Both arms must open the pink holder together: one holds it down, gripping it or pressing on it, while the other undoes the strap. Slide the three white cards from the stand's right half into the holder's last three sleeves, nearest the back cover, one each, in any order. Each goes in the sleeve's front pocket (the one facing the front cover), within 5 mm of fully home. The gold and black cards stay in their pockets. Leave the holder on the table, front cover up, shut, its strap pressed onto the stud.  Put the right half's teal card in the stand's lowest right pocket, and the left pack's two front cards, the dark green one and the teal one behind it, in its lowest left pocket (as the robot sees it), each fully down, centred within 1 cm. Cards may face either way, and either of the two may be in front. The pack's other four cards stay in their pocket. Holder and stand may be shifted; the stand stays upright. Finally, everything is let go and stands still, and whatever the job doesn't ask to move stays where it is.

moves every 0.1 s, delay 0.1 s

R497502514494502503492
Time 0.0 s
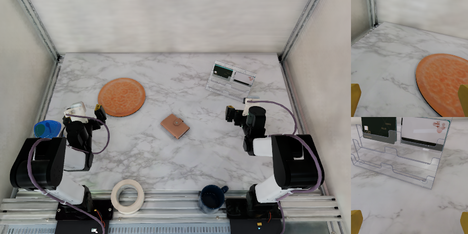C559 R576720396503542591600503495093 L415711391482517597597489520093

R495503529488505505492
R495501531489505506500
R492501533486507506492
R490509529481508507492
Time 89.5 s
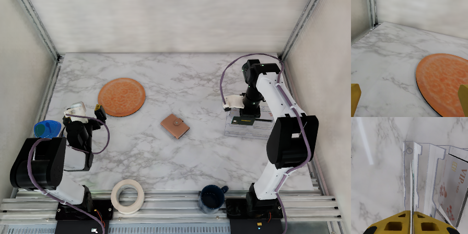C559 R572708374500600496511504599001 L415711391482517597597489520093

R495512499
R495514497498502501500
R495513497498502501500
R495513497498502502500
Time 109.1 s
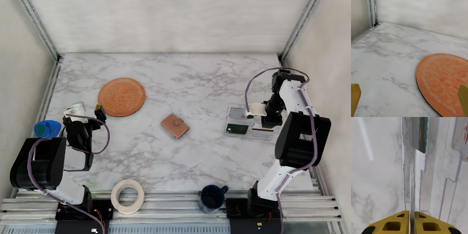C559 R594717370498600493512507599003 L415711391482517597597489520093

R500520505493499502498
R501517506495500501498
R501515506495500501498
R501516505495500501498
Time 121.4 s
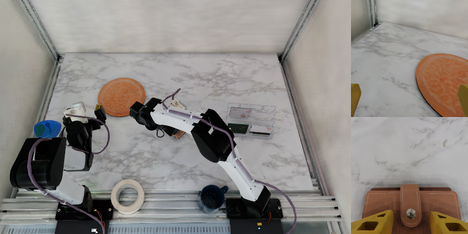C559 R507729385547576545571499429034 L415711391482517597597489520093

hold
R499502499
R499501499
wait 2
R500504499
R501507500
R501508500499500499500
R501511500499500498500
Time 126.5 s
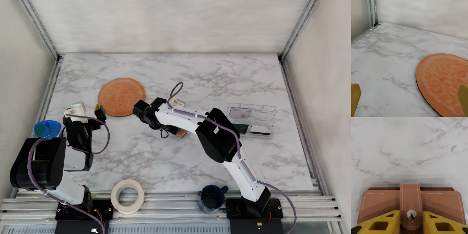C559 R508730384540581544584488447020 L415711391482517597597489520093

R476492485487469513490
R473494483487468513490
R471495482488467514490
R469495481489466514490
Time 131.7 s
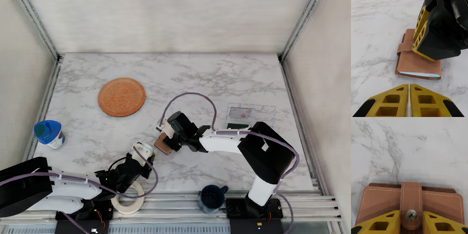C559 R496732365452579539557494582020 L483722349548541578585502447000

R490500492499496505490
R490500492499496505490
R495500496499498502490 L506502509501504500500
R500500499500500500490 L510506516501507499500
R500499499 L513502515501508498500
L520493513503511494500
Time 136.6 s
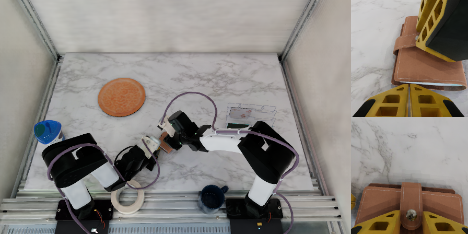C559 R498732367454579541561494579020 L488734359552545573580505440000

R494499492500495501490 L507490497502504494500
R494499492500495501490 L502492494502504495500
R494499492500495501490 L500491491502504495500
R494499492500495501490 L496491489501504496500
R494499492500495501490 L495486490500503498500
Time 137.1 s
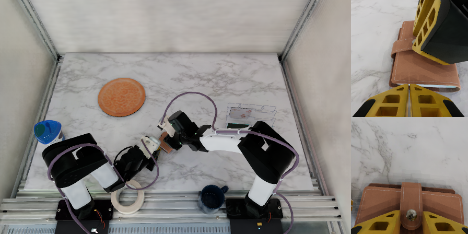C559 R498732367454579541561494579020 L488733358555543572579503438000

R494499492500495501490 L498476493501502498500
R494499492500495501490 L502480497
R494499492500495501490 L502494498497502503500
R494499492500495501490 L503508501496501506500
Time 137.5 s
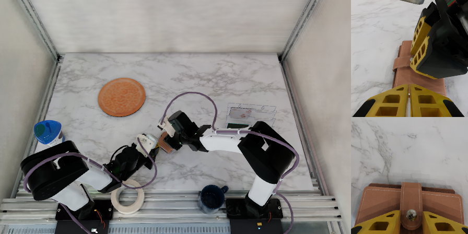C559 R498732367454579541561494579020 L489724358558536573578501438000

R494499492500495501490 L505508502496501505500
R494499492500495501490 L506505504498501503500
R494499492500495501490 L506506505498501503500
R494499492500495501490 L503508503498501503500
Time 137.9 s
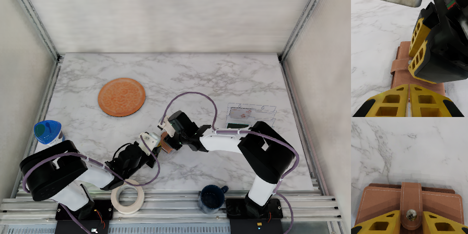C559 R498732367454579541561494579020 L490724359557539572578501437000

R494499492500495501490 L501506501498501502500
R494499492500495501490 L500504500
R494499492500495501490 L501503500
R494499492500495501490 L501503499
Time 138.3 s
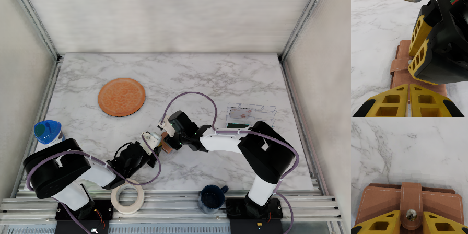C559 R498732367454579541561494579020 L491725360557540572578502437000

R494499492500495501490 L501503499
R494499492500495501490 L500504499
R494499492500495501490 L500503499
R494499492500495501490 L500503500
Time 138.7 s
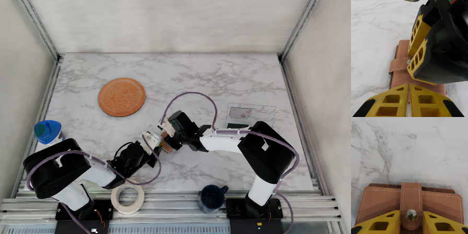C559 R498732367454579541561494579020 L491725360557540571578501437000

R494499492500495501490
R494499492500495501490
R494499492500495501490
R494499492500495501490
R494499492500495501490
R495499494500496501490 L500504501499500501500
R496499495500497501490 L501506503499500502500
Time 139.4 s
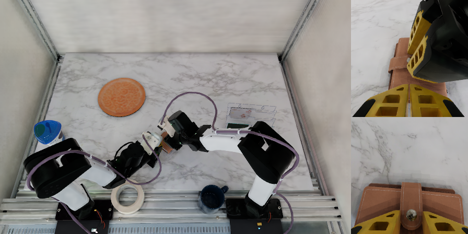C559 R498732367454579541561494579020 L491726360557541571577502437000

R497498496 L502508503498500503500
R498498497500498500490 L502508503
R499498498 L502508503498500502500
R500498499500500500490 L502509503
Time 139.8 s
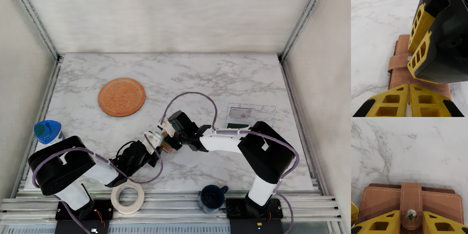C559 R498732367454579541561494579020 L492729361556544570577503437000

L502506502499500501500
R500498499 L502502501
R500498499 L501498501
R500498499 L501498501
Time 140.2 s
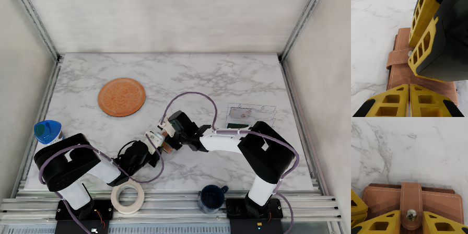C559 R498732367454579541561494579020 L492731361555547569577503437000

R499498499
R499498499
R499498499
R499498499
R499498499
R499498499
R499498499
R499498499 L501502500500500501500
R499498499 L501505500
R499498499 L501505500
R499498499 L500507500499500502500
R499498499 L499511499498500503500
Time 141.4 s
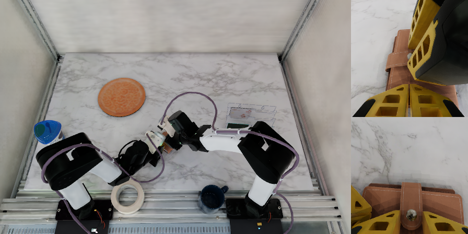C559 R498732367454579541561494579020 L493731362555546570577503437000

R499498499 L499511498497500503500
R499498499 L498511497497500503500
R499498499 L498511497497500503500
R499498499 L498511498497500503500
R499498499 L498511498497500503500
R499498499 L498511497497500503500
R499498499 L498511497497500503500
R499498499 L498511497497500503500
R499498499 L498511498497500503500
R499498499 L498511498497500503500
R499498499 L498511498497500503500
R499498499 L498511497497500503500
R499498499 L498511497497500503500
R499498499 L498511497497500503500
R499498499 L498511497497500503500
R499498499 L498511498497500503500
R499498499 L498511498497500503500
R499498499 L498504497499501501500
R499498499 L497497497501503499500
R499498499 L495494497504503495500
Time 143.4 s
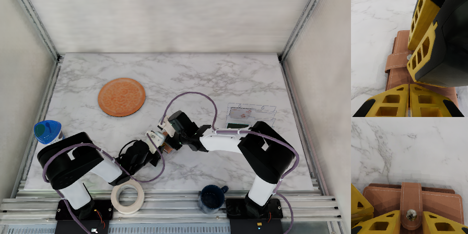C559 R498732367454579541561494579020 L493731362555546570577503436000

R499498499 L493492496508503491500
R499498499 L494496495508502492500
R499498499 L497499495506502494500
R499498499 L498499496504501497500
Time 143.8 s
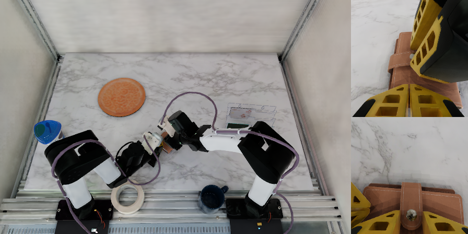C559 R498732367454579541561494579020 L492731362559540571576502435000

R499498499 L497500496
R499498499 L496500495
R499498499 L495500495
R499498499 L495501494
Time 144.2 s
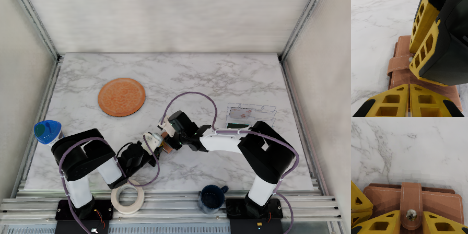C559 R498732367454579541561494579020 L492731363560537571576503435000

R499498499 L495501494
R499498499 L497501495
R499498499 L499500497
R499498499
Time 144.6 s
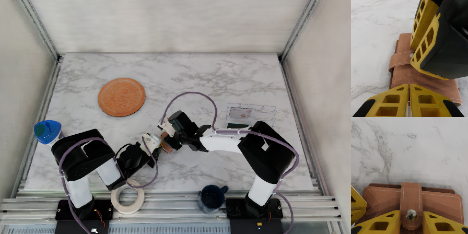C559 R498732367454579541561494579020 L491731362560537571576503435000

R499498499
R499498499 L499502500
R499498499 L499504500
R499498499 L499506500
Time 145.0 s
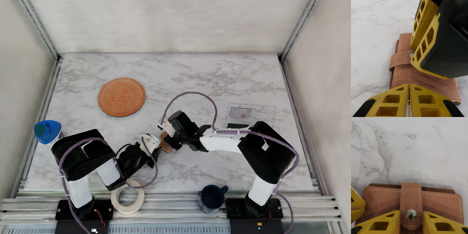C559 R498732367454579541561494579020 L491731362560536571576503435000

R499498499 L499508499
R500498499 L498508498
R499498499 L498508498
R499498499 L498508498497500502500
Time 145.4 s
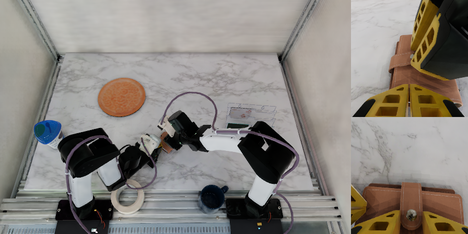C559 R498732367454579541561494579020 L491731362561534572576502435000

R499498499 L498508498497500502500
R499498499 L498508498497500502500
R499498499 L498508498497501502500
R499498499 L498508498497501502500
R499498499 L499508497497501502500
R499498499 L499508497497501502500
R499498499 L499508497498501502500
R499498499 L499507497498501502500
R499498499 L499507497498501502500
R499498499 L499507497497501502500
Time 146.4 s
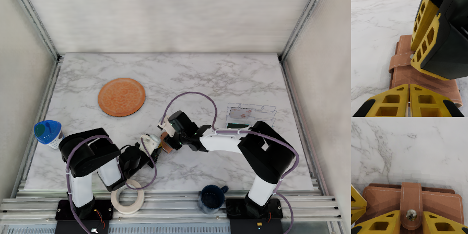C559 R498732367454579541561494579020 L491731362561533572576502435000

R499498499 L499507497497501502500
R500498499 L499508497498501502500
R499498499 L499509497498501503500
R499498499 L499510497498501503500
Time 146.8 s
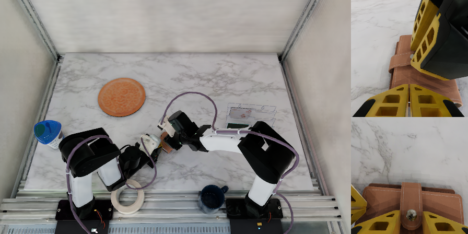C559 R498732367454579541561494579020 L491731362561533572576502435000

R499498499 L499511497497500503500
R499496499495499495490 L499511497497500503500
R498494500490499489490 L499511497497500503500
R498493500486499484490 L498511498497500503500
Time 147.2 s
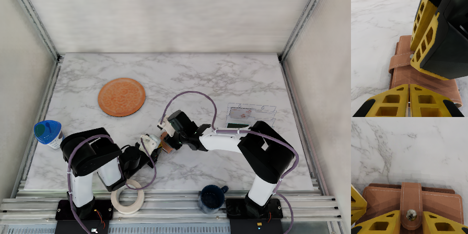C559 R498732367456581539560494579020 L491731362561533572576502435000

R498493500485500482490 L498511498497500503500
R498493500485500483490 L498511498497500503500
R498492500485500483490 L498511497497501504500
R498492500485500483490 L498511497497501504500
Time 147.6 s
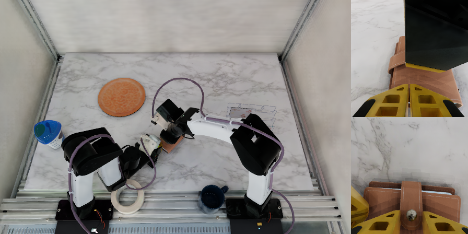C559 R497730367473593524559496581020 L491731362561532572576502435000

R497492500485500483490 L498511496497501504500
R498494500491500489490 L499511496497500504500
R499495499496500495490 L498511496497500504500
R499496498 L498511497497500504500
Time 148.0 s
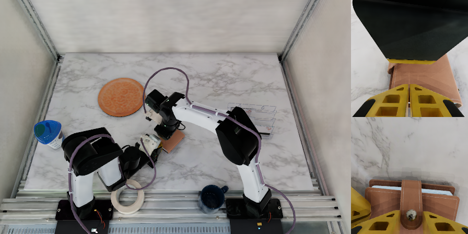C559 R496729368489599510559498581020 L491731362561532572576502435000

R498495500 L497511498497500504500
R498495500 L497511498497500504500
R498495500 L497511497497500504500
R498495500 L498511497497500504500
R498495500 L498511497497500504500
R498495500 L498511498497500503500
R498495500 L497510498497500503500
R498495500 L498509498497500503500
R498495500 L498510498497500503500
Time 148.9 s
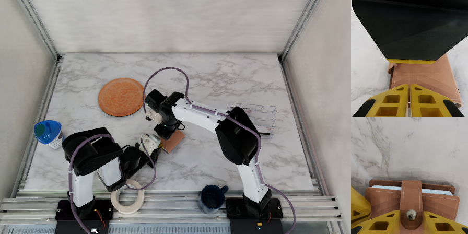C559 R496729368490599510559498581020 L491731362561532572576502435000

R498495500 L498510497497500503500
R498495500500500500517 L498510498497500503500
R498495500500500500517 L498509498497500503500
R498495500500500500512 L498510498497500503500
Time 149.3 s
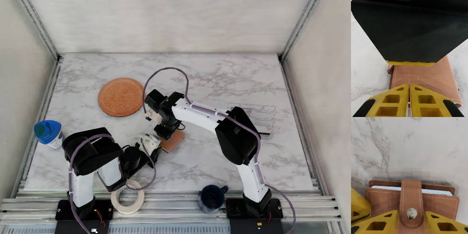C559 R497730368490599509559498581029 L491731362561532572576502435000

R497491501 L498510498497500503500
R495489502502500503500 L498509498497500503500
R496490502502500503500 L498510497497500503500
R496492501502500502500 L498510497497500503500
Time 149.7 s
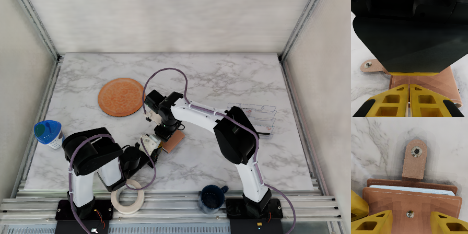C559 R497730368492599508559498581035 L491731362561532572576502435000

R496492501502500502500 L498509498497500503500
R497492501502500502500 L498510498497500503500
R498493501 L498510498497500503500
R499494501 L498509498497500503500
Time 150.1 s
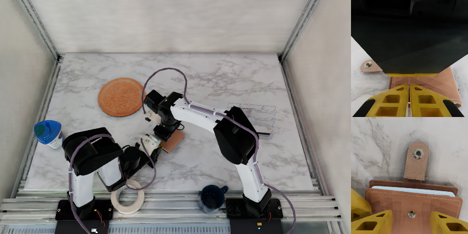C559 R496730368491599509558498581035 L491731362561532572576502435000

R499494501 L498510498497500503500
R499494501 L498510498497500503500
R500497501 L498510497497500503500
L498509498497500503500
L498510498497500503500
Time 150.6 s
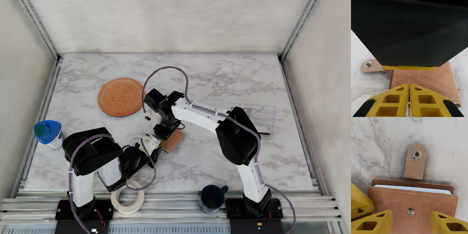C559 R496728368490599510558498581035 L491731362561532572576502435000

L498509498497500503500
L498509497497500503500
L498510498497500503500
L498510498497500503500
L498510498497500503500
R501502499 L498509497497500503500
R501502499 L498510498497500503500
R501502499 L498510498497500503500
R501502499 L498510498497500503500
R501502499 L498509498497500503500
R501502499 L498509498497500503500
R501502499 L498510497497500503500
R501502499 L498510497497500503500
R501502499 L498509498497500503500
L498509498497500503500
L498510498497500503500
R498491501497504499500 L498510498497500503500
R495480502495508499500 L498510498497500503500
R489479507494509498500 L498509498497500503500
R487490509493507496500 L498509497497500503500
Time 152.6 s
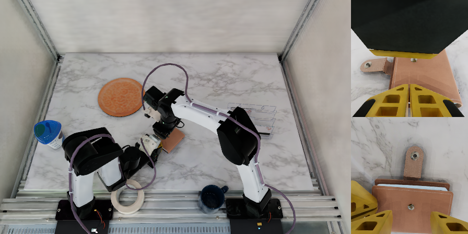C559 R494722369489599511562498579035 L491731362561532572576502435000

R494507503491505493500 L498510497497500503500
R500517498490503491500 L498509498497500503500
R501516497491502492500 L497510498497500503500
R498512500493501495500 L498510498497500503500
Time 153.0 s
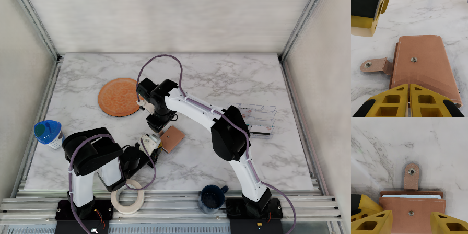C559 R490720373491599508565499576035 L491731362561532572576502435000

R496511502494501496500 L498510497497500503500
R497512502494500495500 L498509497497500503500
R496513502494500495500 L498510498497500503500
R498514501494500495500 L497510498497500503500
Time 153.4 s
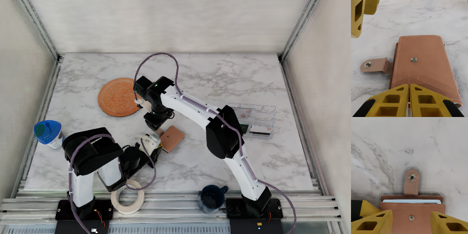C559 R488720375493600507566499575035 L491731362561532572576502435000

R501513498494500496500 L498509498497500503500
R503512497495500496500 L498509498497500503500
R503511496495500497500 L498510497497500503500
R502510498496500497500 L498510498497500503500
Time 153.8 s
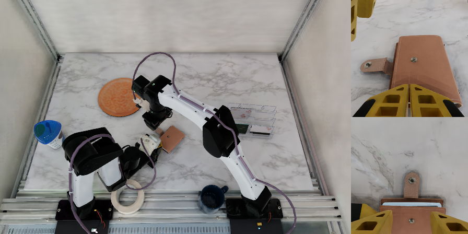C559 R488721375495600505566499575035 L491731362561532572576502435000

R501510498496500498500 L498510497497500503500
R501510498496500498500 L498509498497500503500
R501510498496500498500 L498509498497500503500
R501507498497500498500 L498510498497500503500
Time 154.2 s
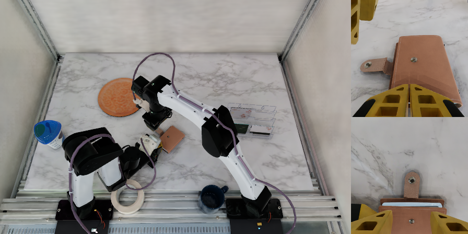C559 R488722375497600504566499575035 L491731362561532572576502435000

R500502499 L498510498497500503500
L498510498497500503500
L498510498497500503500
L498510497497500503500
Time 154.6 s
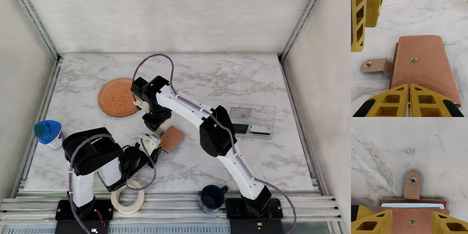C559 R488724375498600502566500575035 L491731362561532572576502435000

L498509497497500503500
L498510498497500503500
L497510498497500503500
R500507501 L498510498497500503500
R499512502500501500500 L498509497497500503500
R499517502 L498510497497500503500
R499517502 L498510498497500503500
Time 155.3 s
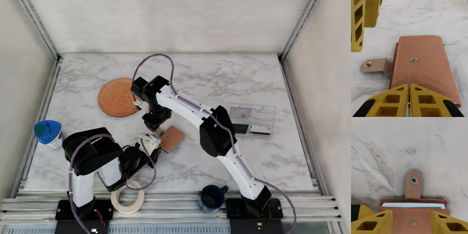C559 R488724374498600502566500575035 L491731362561532572576502435000

R499519502 L498510498497500503500
R498517503501502501500 L498510498497500503500
R498518503 L498509498497500503500
R498518503 L498510498497500503500
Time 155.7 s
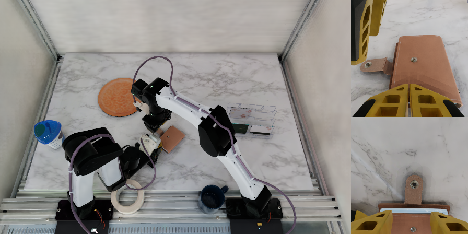C559 R488727374498600501566500575035 L491731362561532572576502435000

R497515504 L498510498497500503500
R497514504 L498510497497500503500
R498512503 L498509497497500503500
R499511503 L498509498497500503500
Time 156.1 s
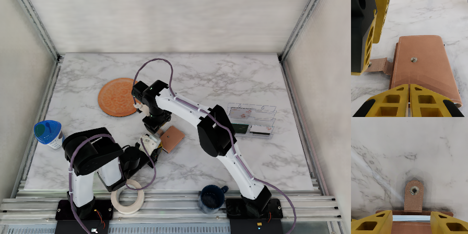C559 R487729375497600502566500575035 L491731362561532572576502435000

R500510502 L497510498497500503500
R500510502 L498510498497500503500
R500510501 L498510497497500503500
R501509501 L498509497497500503500
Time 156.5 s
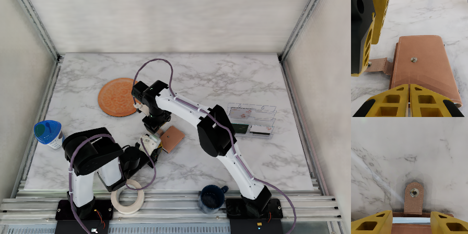C559 R487730375497600502566500575035 L491731362561532572576502435000

R501508501 L498510498497500503500
R500504502 L497510498497500503500
R499502502 L498510498497500503500
L498510497497500503500
